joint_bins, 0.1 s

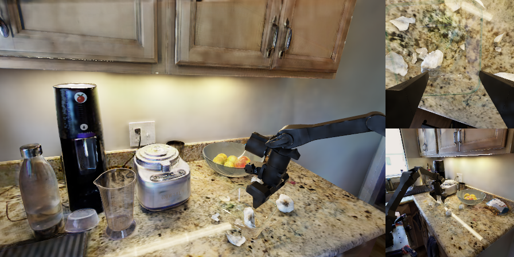R joints 32 139 113 -55 0 9, 429 265 84, 14 8 -99, 39 -92 -3, 81. Camera 20 698 502, 88 -36 -31, -36 -93 5

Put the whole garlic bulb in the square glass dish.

125 126 124 128 130 149 241
